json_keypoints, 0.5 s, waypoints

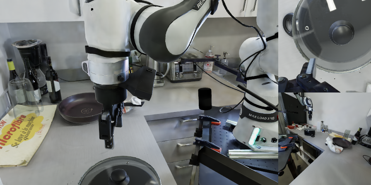R 422 400 295, 0 -1 -100, -16 99 -1, 89. Camera 225 808 631, 27 -87 -42, -95 -30 0
{"arm": {"points": [422.0, 401.5, 415.0, 430.4, 346.1, 295.8, 413.1, 453.5, 294.3]}}

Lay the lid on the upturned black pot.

{"arm": {"points": [419.4, 402.5, 426.3, 422.2, 347.9, 306.4, 403.4, 455.3, 306.5]}}
